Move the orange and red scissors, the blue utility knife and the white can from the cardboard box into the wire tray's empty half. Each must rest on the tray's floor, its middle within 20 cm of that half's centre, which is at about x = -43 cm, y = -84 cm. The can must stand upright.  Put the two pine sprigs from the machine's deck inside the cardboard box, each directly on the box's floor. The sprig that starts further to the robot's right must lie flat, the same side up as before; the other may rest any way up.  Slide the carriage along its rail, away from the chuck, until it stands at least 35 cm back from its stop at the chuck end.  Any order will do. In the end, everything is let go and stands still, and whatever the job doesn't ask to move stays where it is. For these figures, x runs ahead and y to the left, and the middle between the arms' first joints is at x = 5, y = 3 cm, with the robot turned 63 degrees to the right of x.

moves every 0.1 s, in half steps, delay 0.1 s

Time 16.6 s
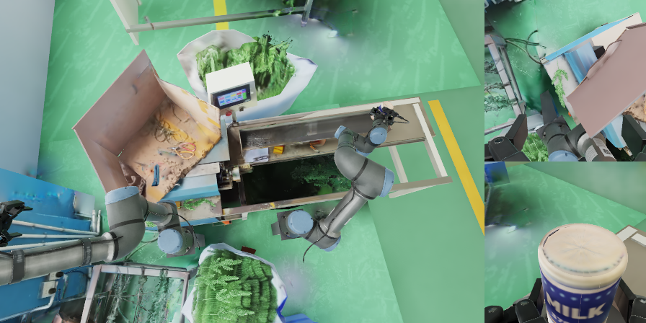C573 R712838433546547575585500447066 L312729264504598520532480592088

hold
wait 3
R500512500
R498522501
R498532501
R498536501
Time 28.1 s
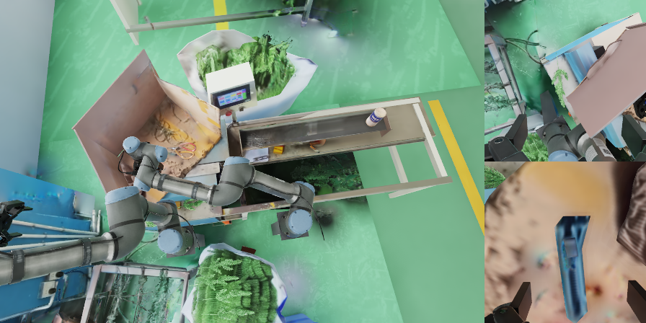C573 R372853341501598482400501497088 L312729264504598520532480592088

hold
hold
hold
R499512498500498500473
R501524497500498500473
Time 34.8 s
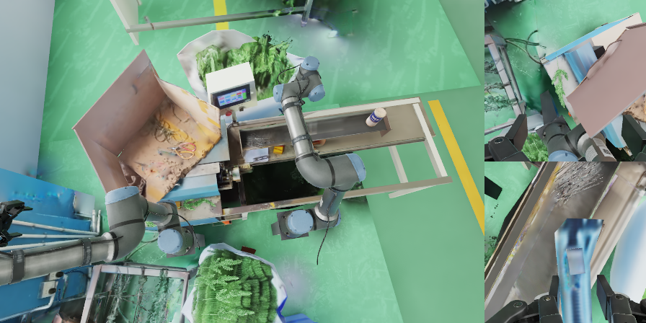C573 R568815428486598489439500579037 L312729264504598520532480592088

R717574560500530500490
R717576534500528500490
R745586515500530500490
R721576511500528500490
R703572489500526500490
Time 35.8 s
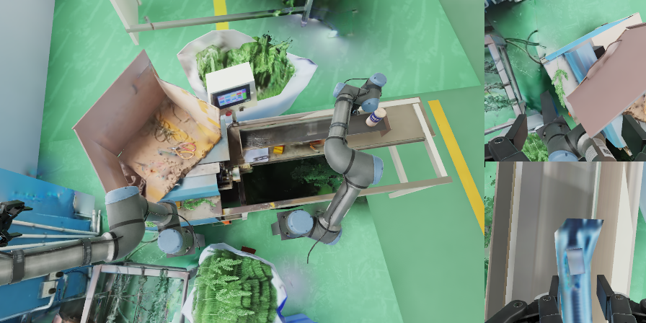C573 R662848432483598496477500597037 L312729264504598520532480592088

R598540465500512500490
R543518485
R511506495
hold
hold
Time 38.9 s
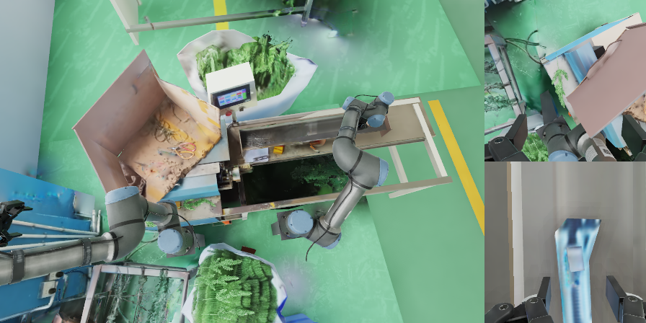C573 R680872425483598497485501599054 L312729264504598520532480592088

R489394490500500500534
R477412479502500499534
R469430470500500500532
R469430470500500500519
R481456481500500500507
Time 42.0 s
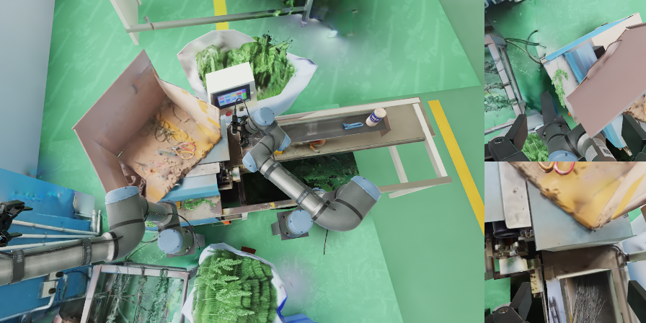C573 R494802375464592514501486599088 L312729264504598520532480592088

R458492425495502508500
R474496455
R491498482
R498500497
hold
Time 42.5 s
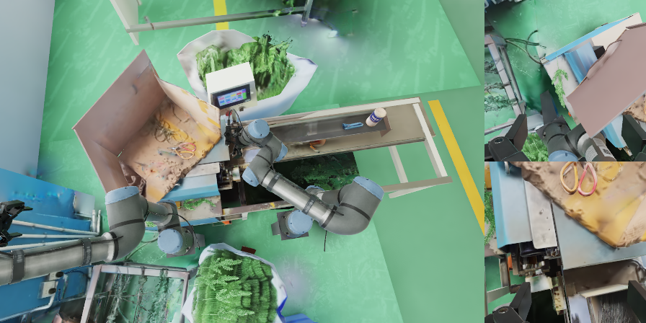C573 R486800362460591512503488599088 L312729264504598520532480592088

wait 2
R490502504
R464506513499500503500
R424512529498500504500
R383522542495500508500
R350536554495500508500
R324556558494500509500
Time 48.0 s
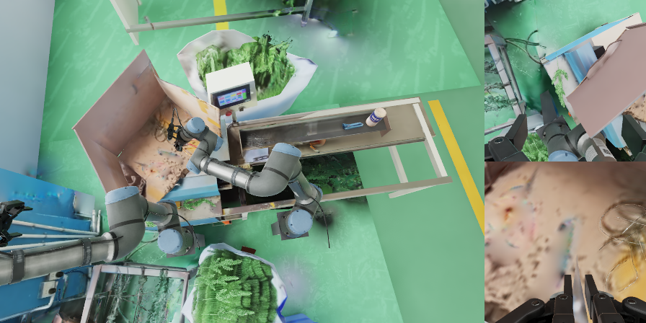C573 R406835378447585502504500600014 L312729264504598520532480592088

R625456504497528495490
R686442500496542493490
R728444492494550494490
R749456479494552494490
R749476472496552493490
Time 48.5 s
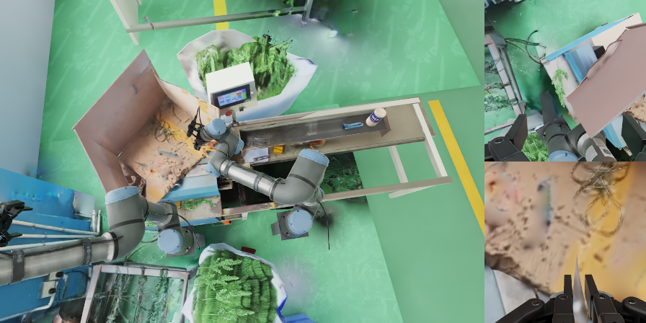C573 R441826377453587512531503595014 L312729264504598520532480592088

R726492465497548495490
R681504469498538497490
R617508476499524498490
R553504491499510498490
R514500496
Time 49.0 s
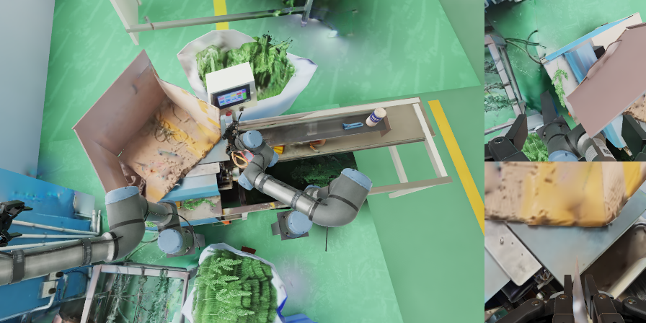C573 R483825371461589523557503582014 L312729264504598520532480592088

hold
hold
hold
R508500514500506500490
R533508550499522498490
R577518601498546497490
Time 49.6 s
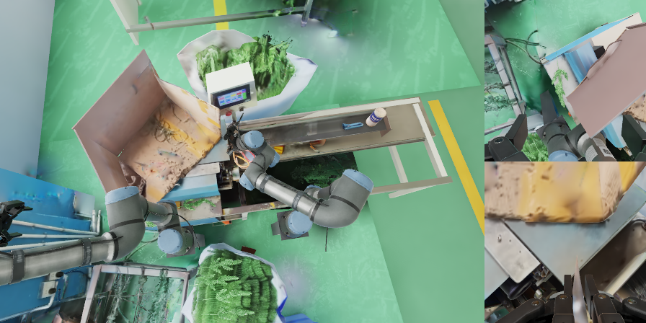C573 R485826372462589524560504580014 L312729264504598520532480592088

R625530648497570495490
R678538679497590495490
R731548693499604494490
R663532625500570496490
R692536616501576497490
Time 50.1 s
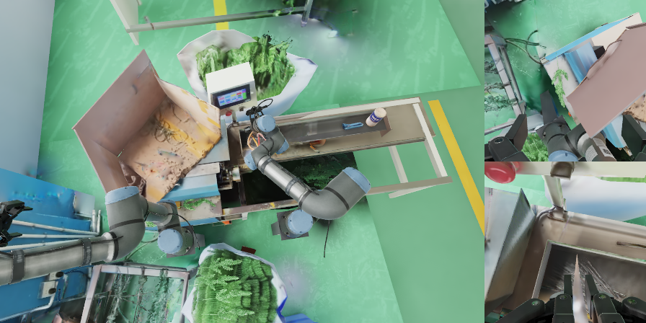C573 R515832403483591537593502537014 L312729264504598520532480592088

R746542615502592496490
R722538599502582496490
R735538575504580495490
R776544557504590495490
R746540547505580497490
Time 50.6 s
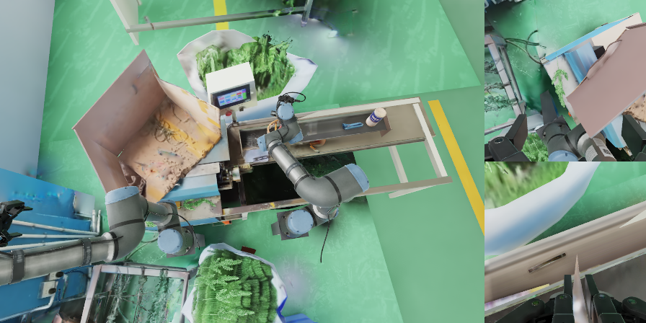C573 R559840425509591541598499480014 L312729264504598520532480592088

R734538517506574494490
R749540495507576493490
R725534494506568494490
R690530476506558494490
R676528465507554493490
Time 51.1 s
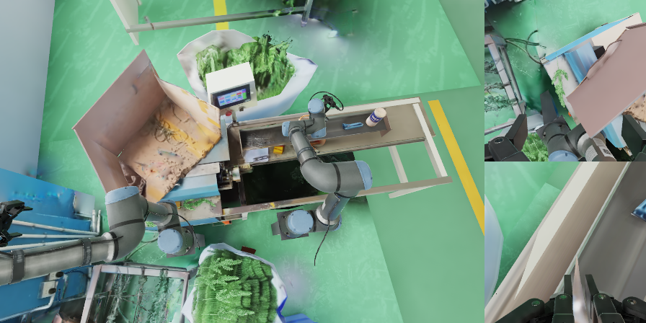C573 R624850431539588529561498421014 L312729264504598520532480592088

R707532454507562493490
R625520467504536495490
R554510485502516499490
R511504495
hold
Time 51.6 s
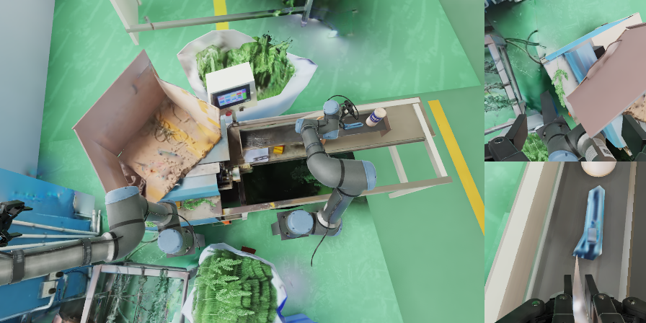C573 R653855424549585518535500406014 L312729264504598520532480592088

hold
hold
R502512499
R502524499
R502534499
R501536497
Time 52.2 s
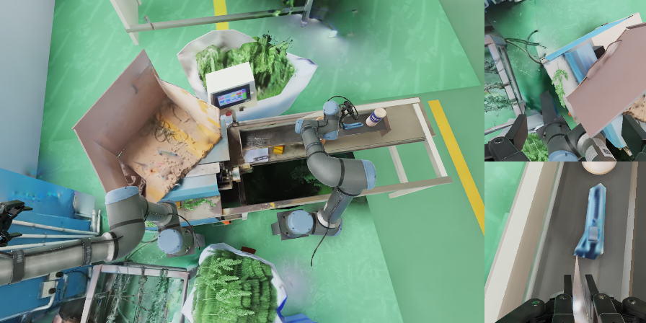C573 R653857424549585518534500406014 L312729264504598520532480592088

R501536497
R501534497
R502534499
R502534499
R501536497
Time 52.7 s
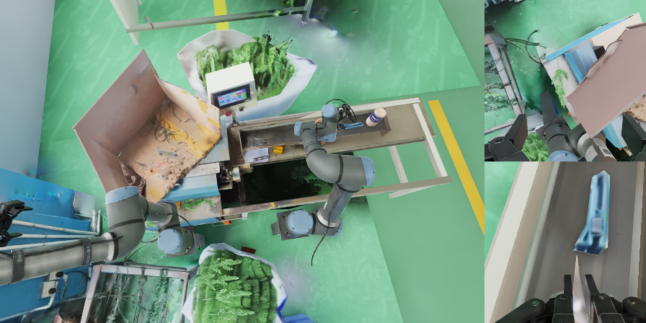C573 R653864424549585518534500406014 L312729264504598520532480592088

R501536497
R501536497
R502534499
R501522497499500498528
R501510497499500498528
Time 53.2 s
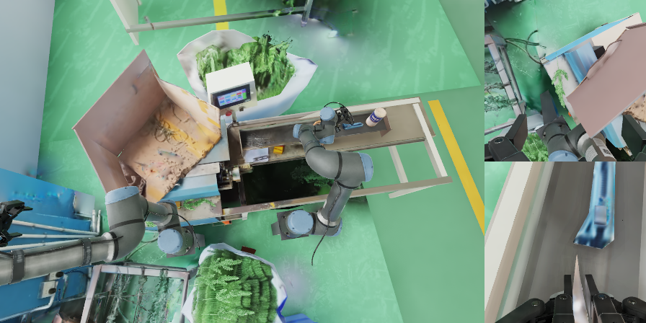C573 R653872424549585518534500406014 L312729264504598520532480592088

R501502497499500498528
R500502500500500500516
hold
hold
hold
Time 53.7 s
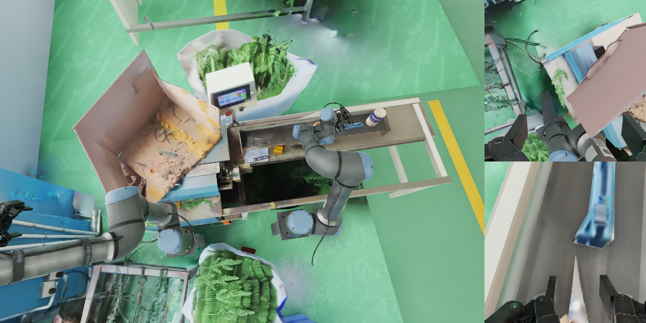C573 R653872424550585518534500406042 L312729264504598520532480592088

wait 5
R500454500
R500410500
R489392490502500499518
R477412479502500499518
R468426468500500500517
R469426470
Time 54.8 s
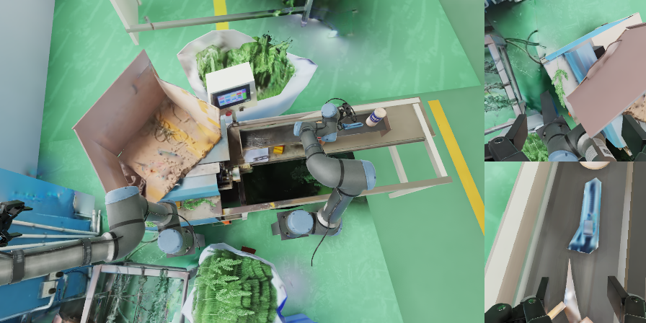C573 R651858422550585518534500406056 L312729264504598520532480592088

R481452481
R490478492
R500498500
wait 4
R492496503502498499500
R469496507499490498500
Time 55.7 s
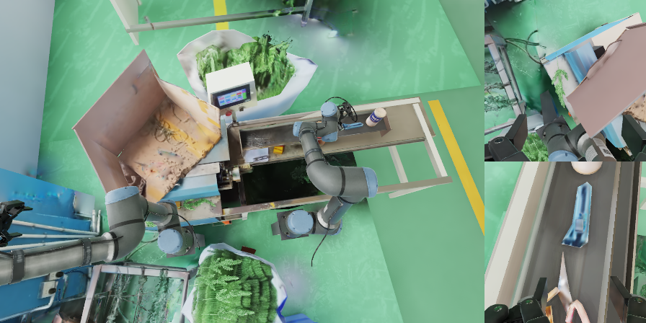C573 R647849418550585518534499406060 L312729264504598520532480592088

R430496513496478498500
R393498517491466496500
R358496518490456495500
R328496515489446493500
R301496506488436491500
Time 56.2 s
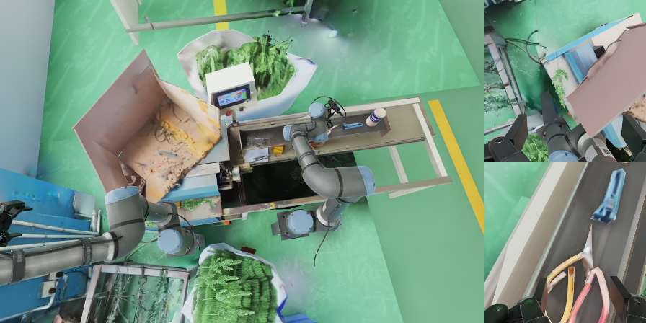C573 R626848421547584525555494417060 L312729264504598520532480592088

R279496494486428490500
R264498477485420488500
R256498456486416485500
R255500436485410483500
R255502413487406482500
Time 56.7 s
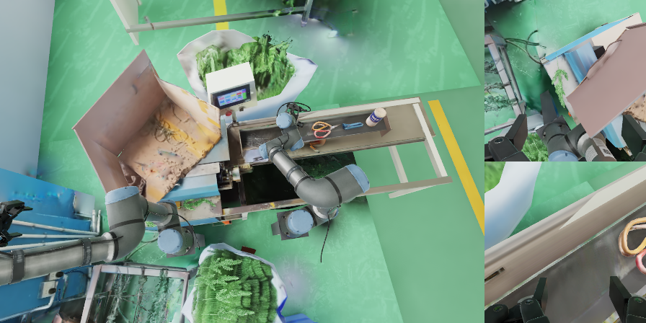C573 R574847417535584541591480464060 L312729264504598520532480592088

R262506391487404480500
R274508372491402478500
R291510357492402476500
R313512343495400477500
R335514334497402476500
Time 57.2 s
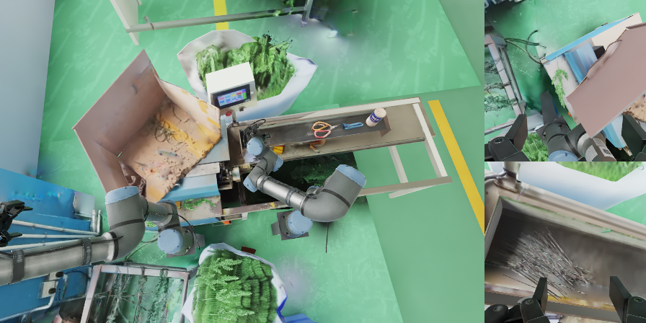C573 R522848390512584553585464539060 L312729264504598520532480592088

R356516330500404477500
R378518331502408477500
R400520336503412479500
R422520344506416480500
R439520357507424481500
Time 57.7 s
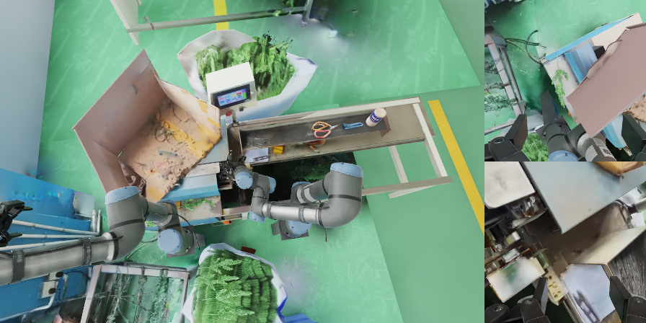C573 R492852352487584553529452583060 L312729264504598520532480592088

R454520369507430484500
R466520385506438487500
R477518403505448490500
R485514422506458491500
R491510444505470492500
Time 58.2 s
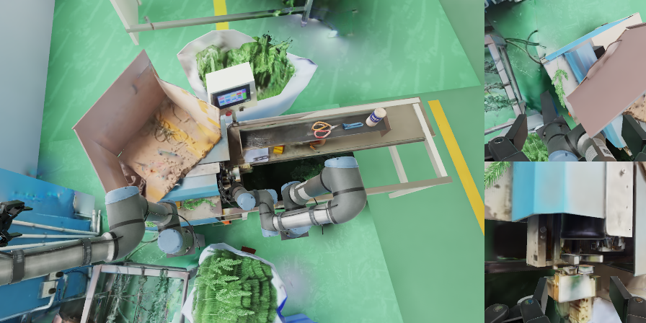C573 R483856326471584547483448583060 L312729264504598520532480592088

R496506467504482495500
R501504487501492497500
R502502496
hold
hold
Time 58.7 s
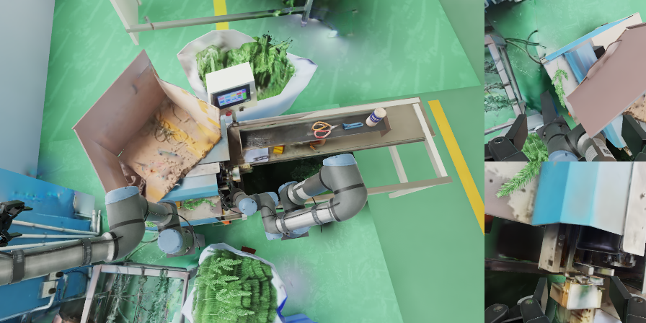C573 R482857319467584544470447579060 L312729264504598520532480592088

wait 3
R493504497
R472506489500498500500
R440512479502496499500
R411520466502492499500
R391536457502490499500
R379552450502488499500
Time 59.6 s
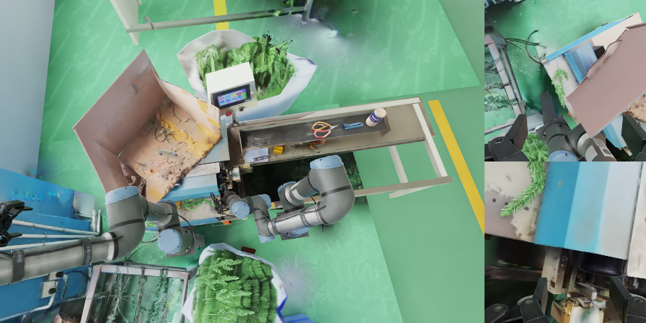C573 R471860315467584544467446578060 L312729264504598520532480592088

R377568447502488499500
R381580445502488496500
R396588450502490496500
R413584455501492497500
R436572465500494500500
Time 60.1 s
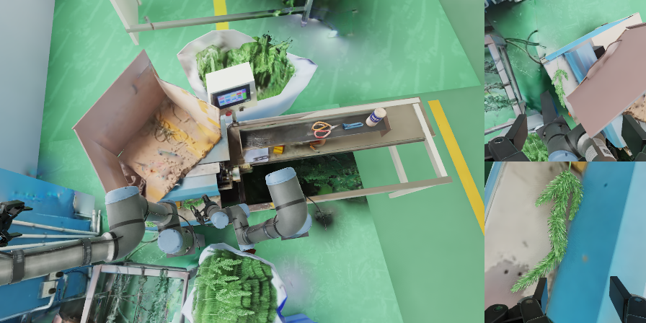C573 R445877303465584542459446574060 L312729264504598520532480592088

R460548478
R484522489
R496504498
hold
hold
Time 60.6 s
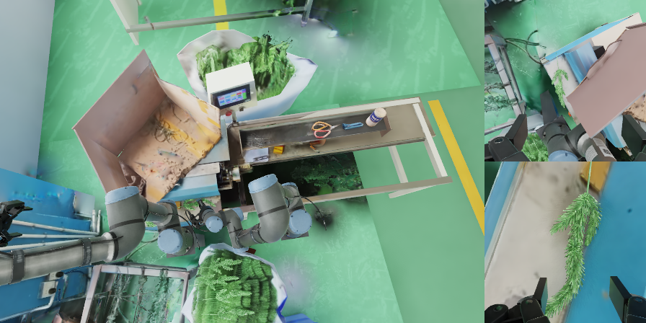C573 R438885299464584541458446573060 L312729264504598520532480592088

hold
R494510506502500499474
R491520508502500499474
R489530512500500500476
R490530514500500500492
R490530514
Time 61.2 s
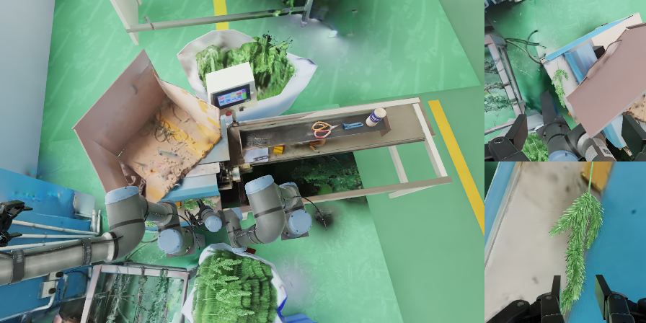C573 R437888300464583541458446572034 L312729264504598520532480592088

R490530514
R490530514
R490532514
R494522509
R496512505500502500466
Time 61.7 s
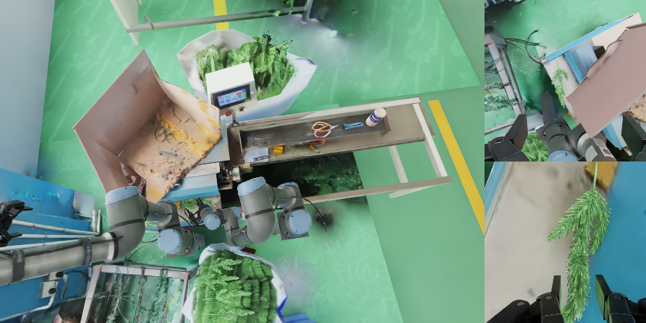C573 R434894303464583542458446572034 L312729264504598520532480592088

R498502501500502500466
R500502500500502500468
R501502502500500500484
R502502499500500500491
R502502499500500500491
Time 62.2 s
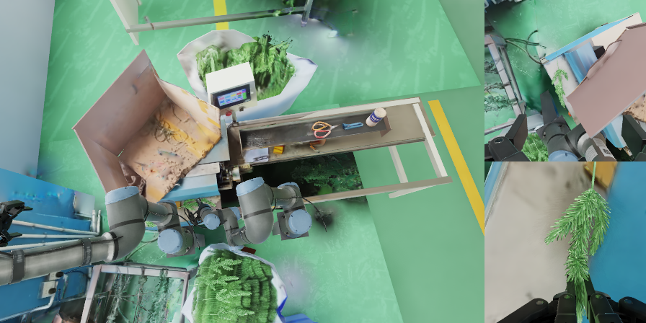C573 R434895304464583542458445573009 L312729264504598520532480592088

R503502501500500500492
hold
hold
hold
hold
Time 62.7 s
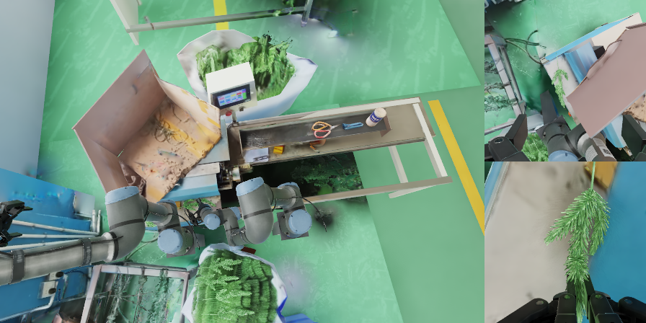C573 R434895304464583542458445573009 L312729264504598520532480592088

R505458490
R511412479
R511374469
R510372470
R507390503
R500402533
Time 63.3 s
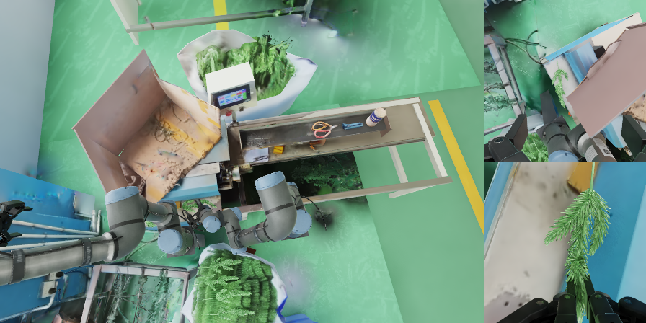C573 R437875299464584542458446573009 L312729264504598520532480592088

R498416558
R497414556
R498414558
R498414558
R500414557
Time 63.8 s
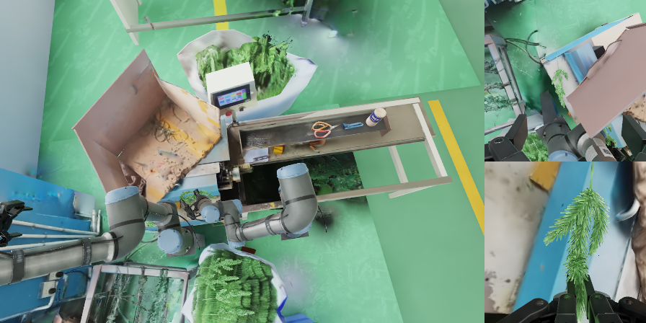C573 R437856310464584542458446573009 L312729264504598520532480592088

R500414557
R499444536
R499474517
hold
hold
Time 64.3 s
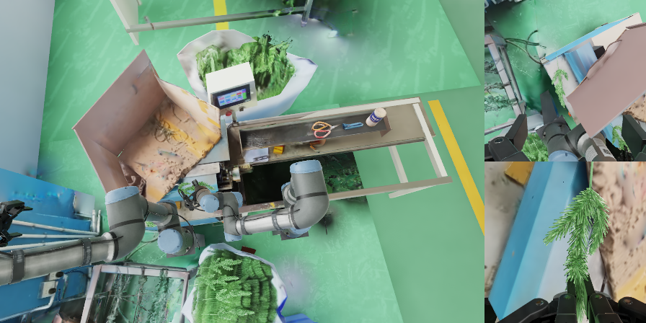C573 R437843319464583542458446573009 L312729264504598520532480592088

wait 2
R498498504
R492500514499496498492
R485502528497492495492
R475506546495486492492
R470508561494484490492
R465508576493480493492
R463508592491476494492
